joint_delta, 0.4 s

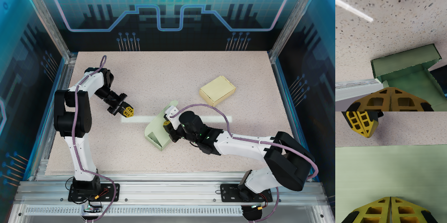R joints 53 82 38 12 3 2, 253 14 121, 55 65 -53, 76 -65 0, 0. L joints -4 118 87 -76 42 -41, 319 173 85, -26 -64 -72, 73 -62 28, 0. Camera -167 7 946, 50 0 -86, 0 -100 0

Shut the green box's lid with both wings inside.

R496511500519492495500 L503497492457499514500
